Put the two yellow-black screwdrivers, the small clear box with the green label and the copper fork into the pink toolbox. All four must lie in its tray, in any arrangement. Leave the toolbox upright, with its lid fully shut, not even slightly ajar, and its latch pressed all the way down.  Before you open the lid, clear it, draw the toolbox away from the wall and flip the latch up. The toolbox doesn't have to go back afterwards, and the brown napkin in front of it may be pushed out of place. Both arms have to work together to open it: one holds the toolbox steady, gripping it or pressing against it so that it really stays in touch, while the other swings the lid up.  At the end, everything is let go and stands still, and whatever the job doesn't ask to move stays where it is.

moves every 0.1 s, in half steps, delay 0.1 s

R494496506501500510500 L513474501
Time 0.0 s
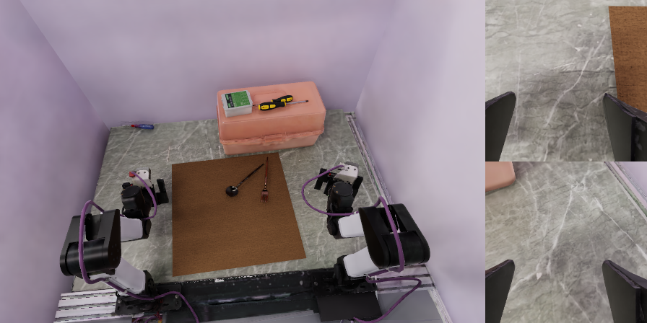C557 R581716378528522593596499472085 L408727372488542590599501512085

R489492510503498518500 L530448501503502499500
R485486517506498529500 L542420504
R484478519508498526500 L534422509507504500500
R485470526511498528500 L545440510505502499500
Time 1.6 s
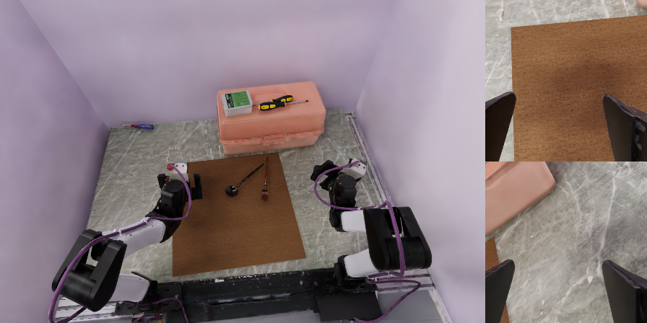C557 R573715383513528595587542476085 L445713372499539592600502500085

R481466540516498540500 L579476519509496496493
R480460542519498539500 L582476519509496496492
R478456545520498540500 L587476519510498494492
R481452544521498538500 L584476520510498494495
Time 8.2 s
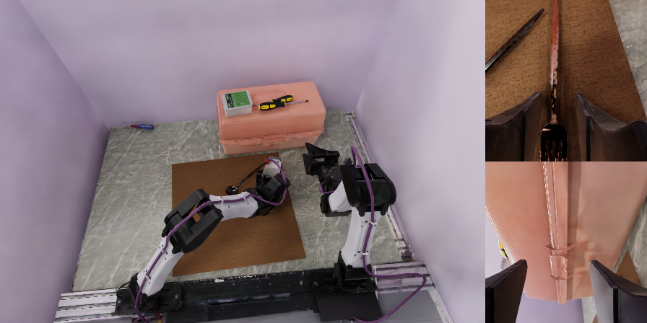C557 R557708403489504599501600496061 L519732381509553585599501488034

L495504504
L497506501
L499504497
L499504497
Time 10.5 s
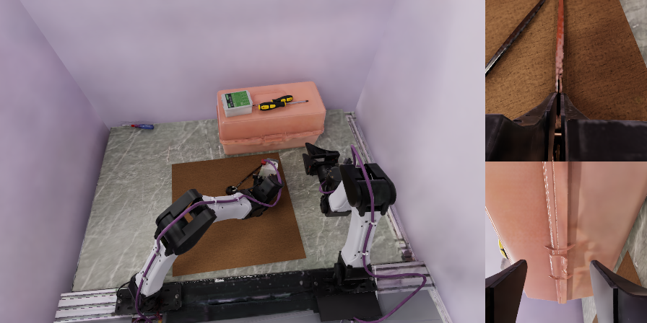C557 R557708403489504599501600496061 L515731376517557581597503477005

L495456450506560490496
L496460449506562490496
L498460445506564490496
L500456444507564488496
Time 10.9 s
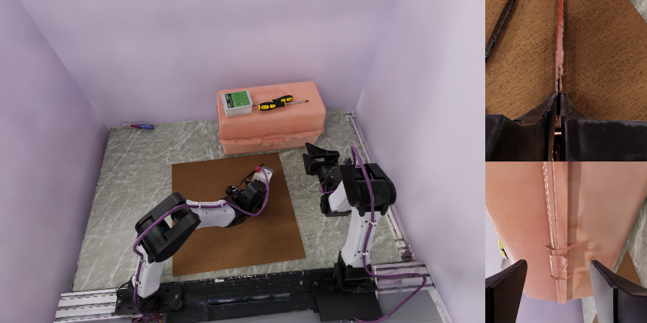C557 R557708403489504599501600496061 L510731367535558573589503455005

L501460447509564489496
L502466450509560489496
L506470459509552489496
L510480471507542488496
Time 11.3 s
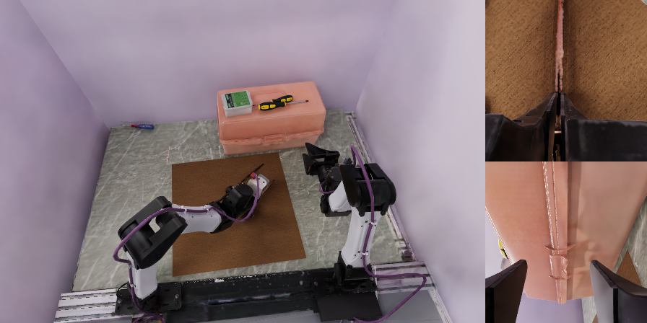C557 R557708403489504599501600496061 L507730360552559562576501435005

L513484482507532488496
L513486489507526488496
L510492492506522490496
L508498491505520491496
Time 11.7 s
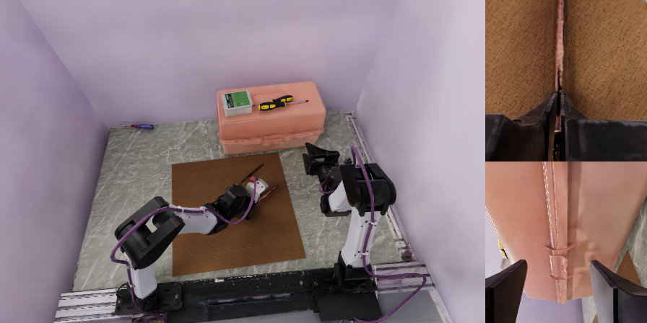C557 R557708403489504599501600496061 L508731357561557556567500426005

L505506491504518493496
L503514490503518495496
L502514489500516496496
L501508491500514496496
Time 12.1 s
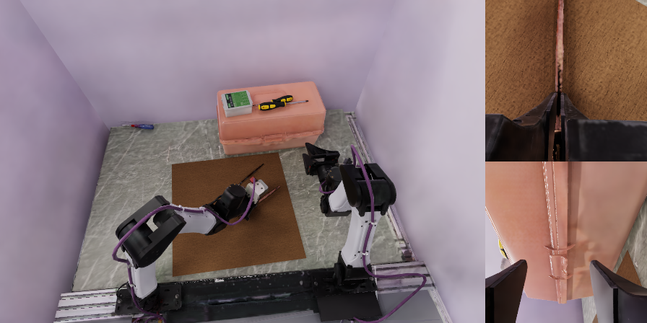C557 R557708403489504599501600496061 L508731357564555553564501423005

L502502492500512496496
L502500492500510496496
L501500491499508497496
L501500491499508497496
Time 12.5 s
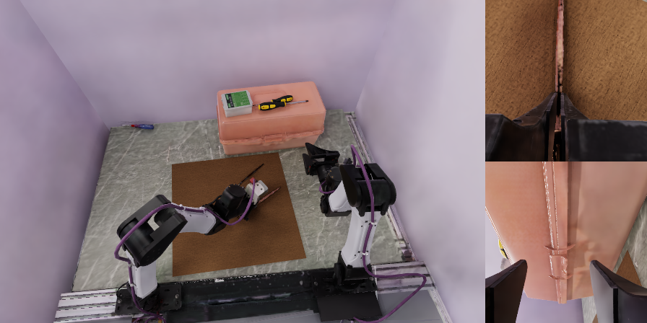C557 R557708403489504599501600496061 L509732357566555552562500422005

L500500493499506497496
L500500496
hold
hold
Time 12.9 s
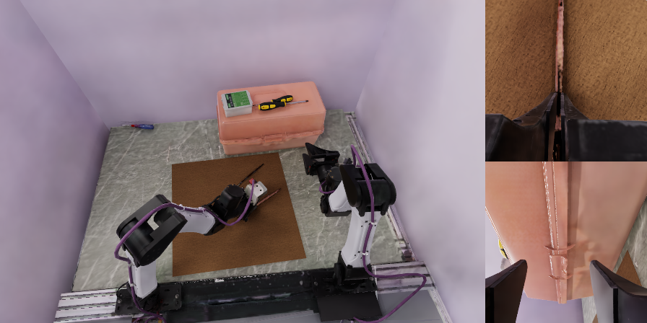C557 R557708403489504599501600496061 L508732356567554550560499420005

hold
hold
hold
L499498502500500500524
L499498502502500501524
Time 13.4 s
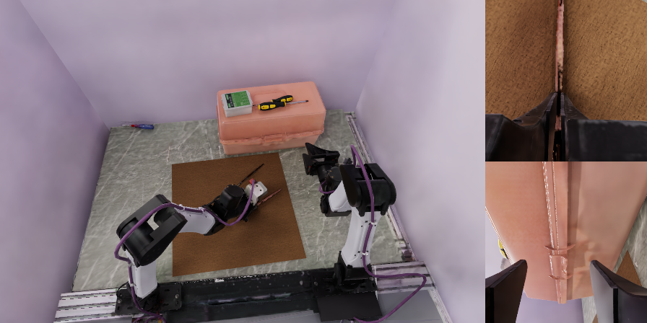C557 R557708403489504599501600496061 L509732356568554550559499420006

L499500502500500500522
L500500500
hold
hold
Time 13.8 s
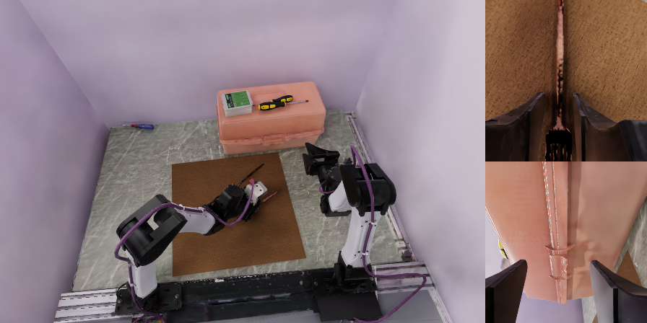C557 R557708403489504599501600496061 L509732356568554550559499419028

hold
L499464502498492487500
L498430503494484475500
L492412514490476462500
L491400527489470452500
L486418538488468446500
L483442541485470447500
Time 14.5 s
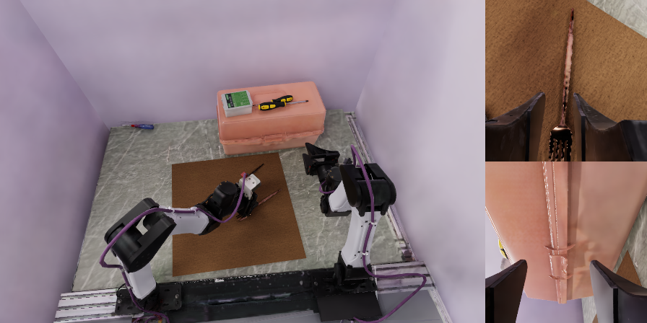C557 R557708403489504599501600496061 L507723359570545556566489426028

L483454541483470446500
L486452543486470445500
L490454545487472443500
L489464542487472443500
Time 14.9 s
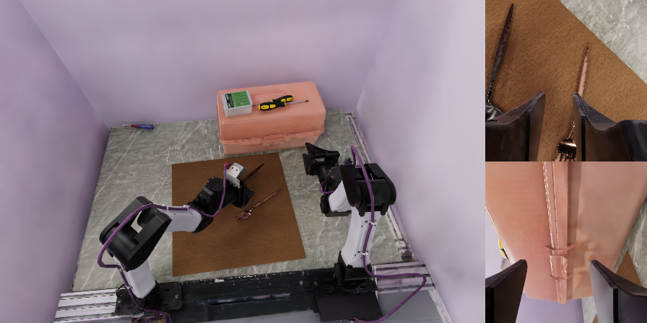C557 R557708403489504599501600496061 L503716366569533565572469438028

L486472543484472444500
L483476544484472444500
L482472545484470444506
L480472549487468443506
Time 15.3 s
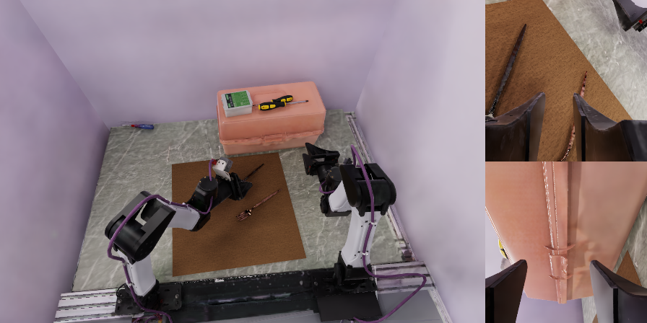C557 R557708403489504599501600496061 L500714372567521571570449450029

L479476548487466443507
L478478549487466443500
L475478550487464443506
L473474554487464443500
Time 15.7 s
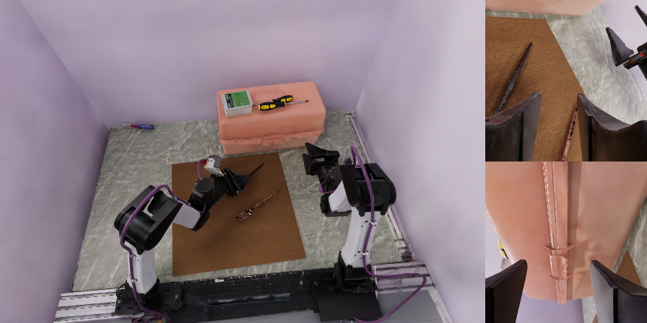C557 R557708403489504599501600496061 L497713378560512579562431463036

L472472555488464442507
L472470558491464441500
L475468562492464439507
L475466562492464439500
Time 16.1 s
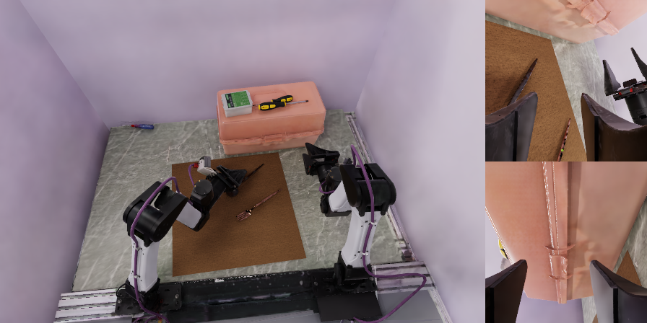C557 R557708403489504599501600496061 L493713384549506587550416478044

L473466561494462440507
L471468560493462442500
L477474547494470455500
L479478543495474457500
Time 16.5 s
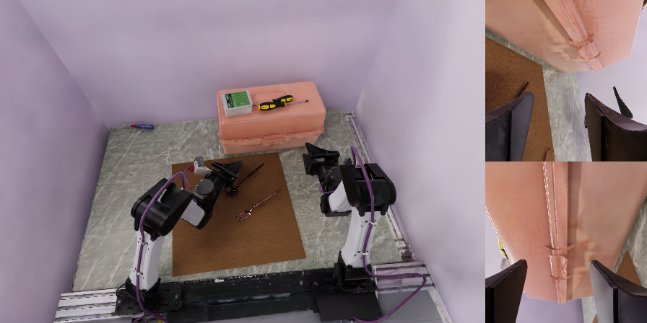C557 R557708403489504599501600496061 L490711390536501593532406489051

L481480540496476460500
L483482541495476462500
L485488533497480470500
L485488529497482473508
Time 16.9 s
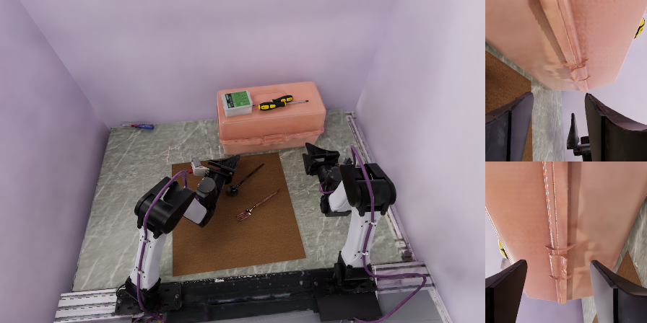C557 R557708403489504599501600496061 L488710395527499596518402494051

L489494526496484475508
L490494529495484474506
L490490529495482474500
L490492529495484474500
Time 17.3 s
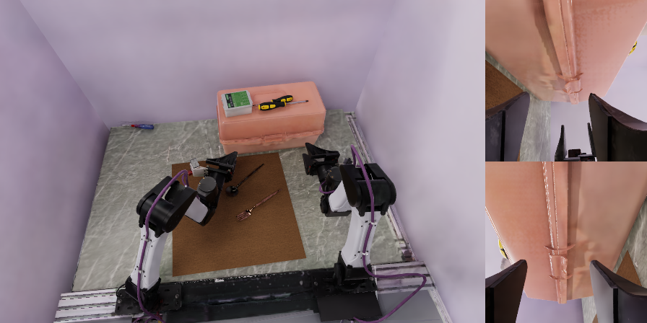C557 R557708403489504599501600496061 L486709397521498598509400496058

L494500522495486481500
L497506517495490488500
L499510513494494494500
L503508511496496495500
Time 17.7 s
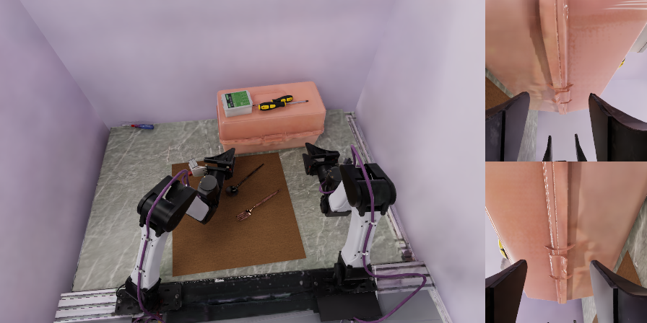C557 R557708403488504599501600496061 L484708399516497599501400496058

L504506509496496495500
L504506509496496495500
L504506509
L504508505
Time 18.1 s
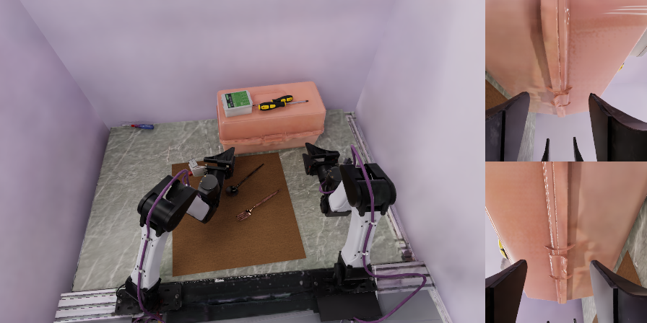C557 R557708403488504599501600496061 L484708400514497599500400497058

L504508500
L503506499
hold
hold
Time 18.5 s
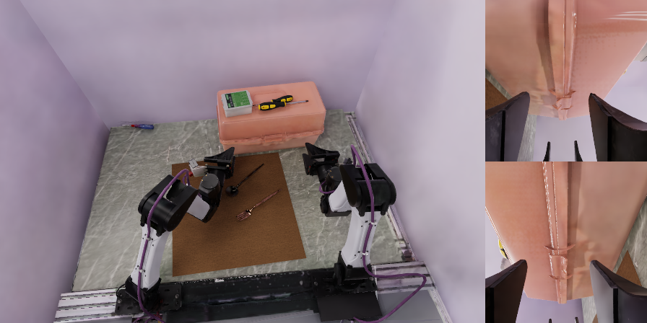C557 R557708403488504599501600496061 L484709401513499599499400499058

hold
L501496498
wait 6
R494502526
R488504551500498500500
R487504553
R487506553 L498500520
R489512542495498501500 L497500536
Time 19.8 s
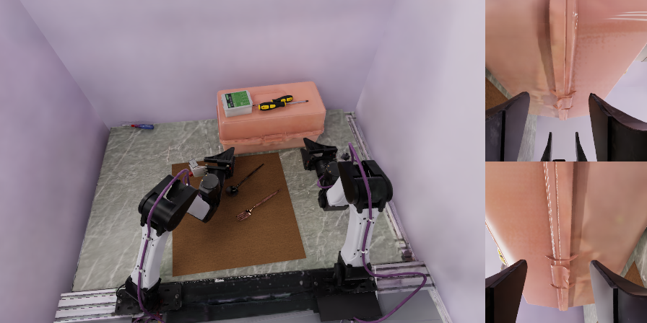C557 R555707409488502599501600498061 L484709401513499599499400499058

R490512545 L500502547
R491510543 L498512546
R493510528 L495522532495502504500
R493508524 L495522525494502506500
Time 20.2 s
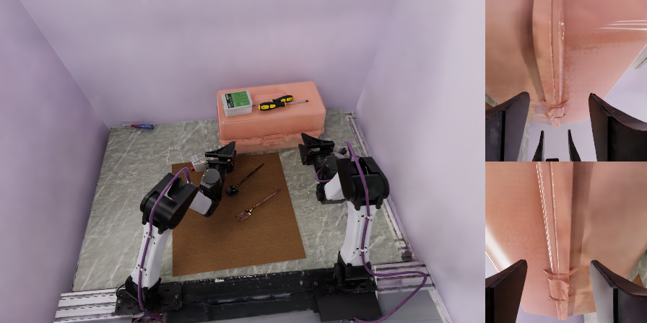C557 R554708415487502599501600498061 L485706406512495599497400496058

R494506522 L497518521494504506500
R496502526 L497512524495504504500
R496500526 L496512526495504504500
R497500524 L496514526495504504500
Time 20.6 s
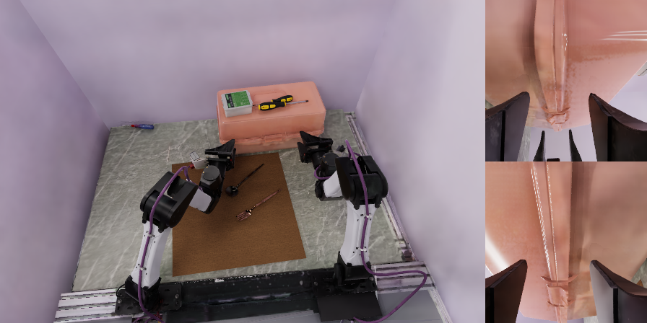C557 R553708418486503599501600497061 L484707409512496599498400496058

R497502524 L497516524495504504500
R498502520 L499518518495504504500
R499504513 L499518513495502504500
R499504509 L498518508495502504500
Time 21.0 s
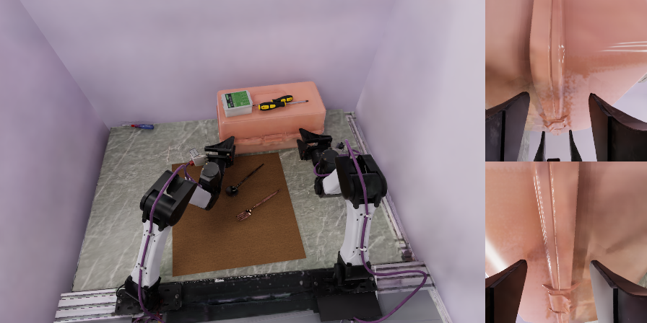C557 R553708421486503599501600497061 L484706412512496599498400496058

R500504507 L499516506495502504500
R500502507 L499514506
R500502507 L499514506
R500502507 L497512505
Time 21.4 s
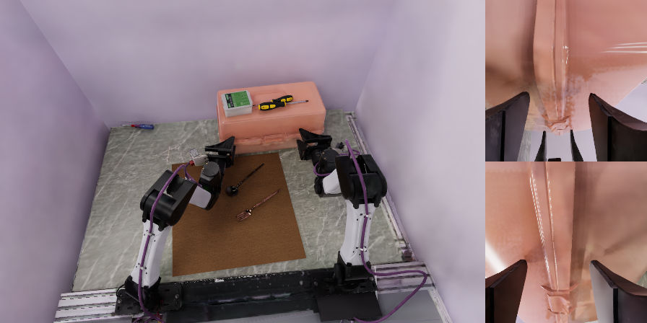C557 R553708421486504599501600496061 L484707412512497599498400497058

R500502504 L498510503
L499506502
hold
hold
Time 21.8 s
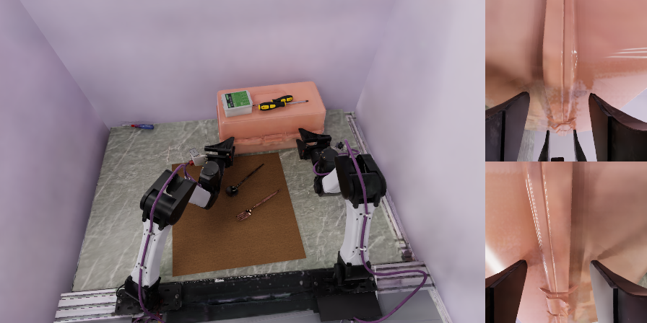C557 R553708422486505599501600495061 L484709413513499599499400499058

hold
hold
R500498500501498498460 L500498500500500500460
R500498500501498498460 L500498500500500500460
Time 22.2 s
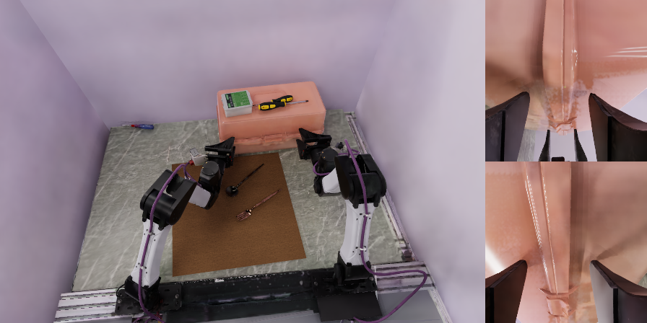C557 R553708422487505599500600495056 L484709413513499599500400499054

R500498500501498498460 L500498500501500498460
R501500498501498498477 L500500500500500500479
R501500498501498498478 L500498500500500500479
R501500498501498498478 L500500500500500500479
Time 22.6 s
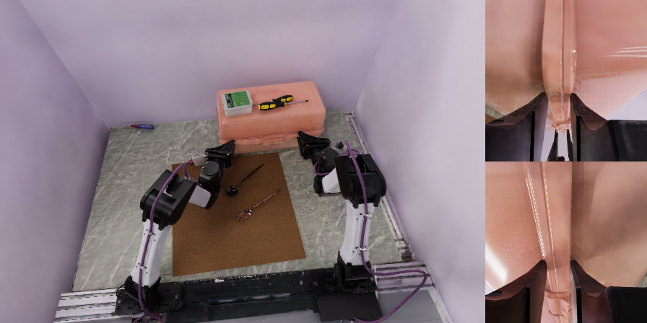C557 R553708422487504599500600496022 L484709413513499599500400499022

R501500498501500498478
R502492501497500498490 L500492500497500498490
R500484500492500498490 L500484500492500498490
R502478501488500497490 L500478500488500497490
R502472501483500497490 L500472500483500497490
R502472501485500498490 L500474500486500496490
R500474500491500499490 L500476500490500497490
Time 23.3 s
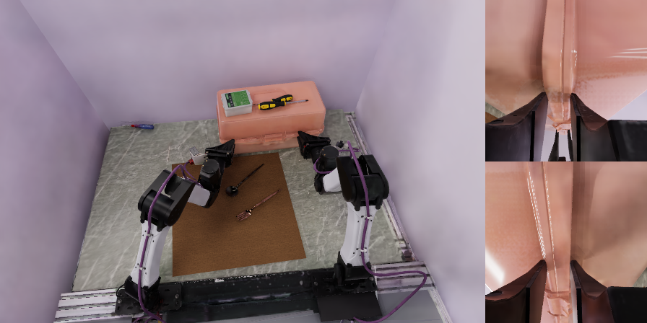C557 R553708422487510599501600490023 L484708413513503599500400503023

R501478498 L499478497495500497490
R501480498 L499480497
R501480498 L499480497
R501480498 L499480497
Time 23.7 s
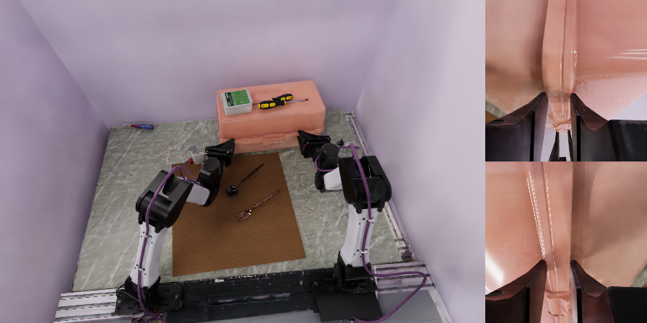C557 R553707422487512598502599488023 L484708413513505599500400505023

R501480498 L499480497
R501480498 L499482497
R500482500 L499482497
R499484502 L499484497
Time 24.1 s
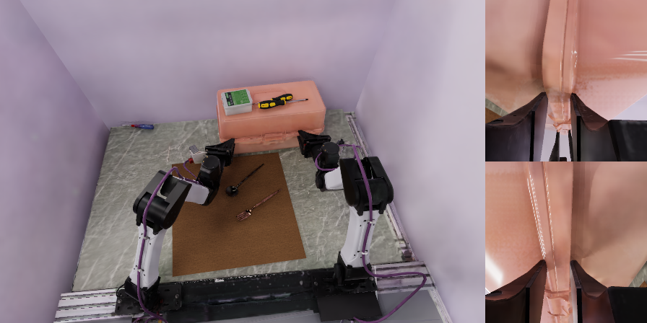C557 R553707422487515598502599485023 L484707413513508599500400508023

R499484502506500501490 L498486499
R499484502506500501490 L498486499
R499484502506500501490 L501486498
R499484502506500501490 L501486498
R502486501506500501490 L499486497
R502486501506500501490 L498486499
R502486501506500501490 L498486499
R497486501506498501490 L500488500
R497486501506500501490 L500488500
R499486502506500501490 L500488500
R499486502 L500488500
R502486501 L500488500
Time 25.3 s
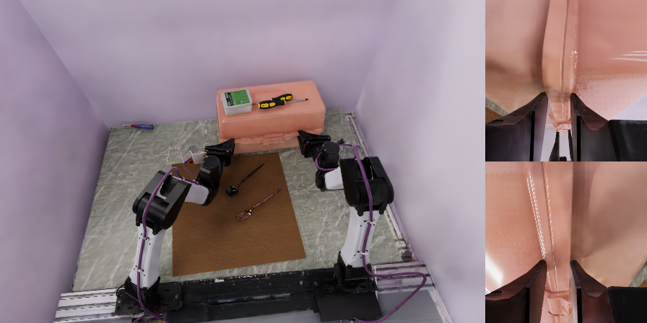C557 R553707422487515598502599485023 L484707413513508599500400508023

R502486501 L500488500
R502486501 L502488501
R498484499504500500490 L498486499501500498490
R495482497503500499490 L495484497
R490478489498500499490 L489480491497500498490
R487476483 L485478486495500497490
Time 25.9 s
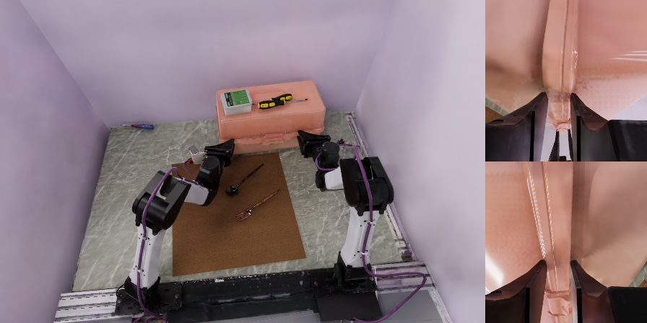C557 R552707421486515598502599485023 L483707412513508599499400508023

R482476471496504500490 L480478479494502499490
R479478464496504500490 L478480475494502499490
R478484459 L475486471
R477490456 L474492469
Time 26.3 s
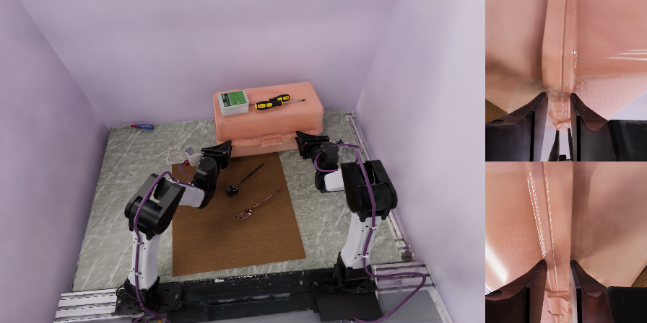C557 R550704417486517597503599483023 L481704408514511598499401511023

R478496454500506500490 L476496467
R478498452 L475500464501502498490
R480502455504506500490 L478504466503502499490
R483504458506504501490 L481506470505502499490
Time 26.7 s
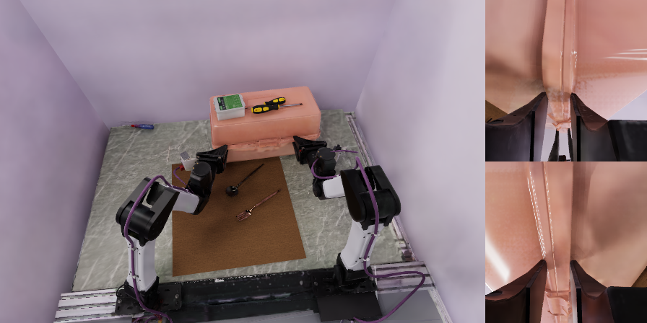C557 R546704411486518597503598482023 L477704402514512598499401512023

R490502471504504500490 L488504481
R493504477506504501490 L492504486506502501490
R493504480506504501490 L493504489506502501490
R496508484509504501490 L493510491509502501490
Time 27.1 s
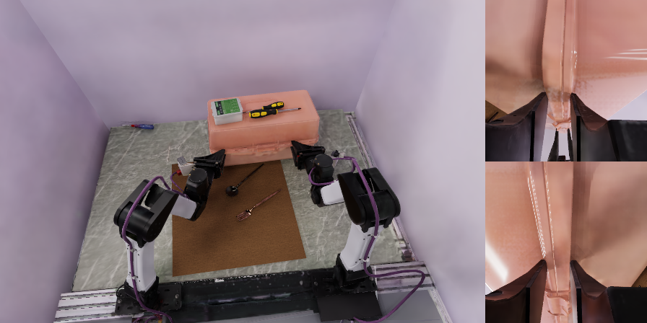C557 R544704406487516598502599484023 L475705398515510598499401510023

R497514489513504501490 L495514497512502500490
R500518496515502502490 L498518503513502501490
R501522498515502502490 L499522506515500502490
R501524498515502502490 L500524507518500501490
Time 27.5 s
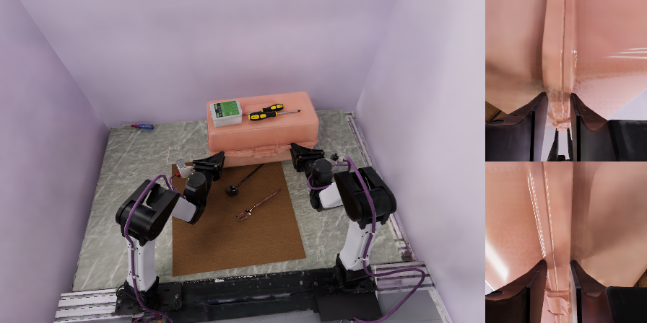C557 R544706405487511598501599489022 L475706396515506599499400507022

R501520498512502500490 L499520506513500501490
R501514498507502500490 L500516504511502502490
R502510497 L500512504506502501490
R502508497 L500510504
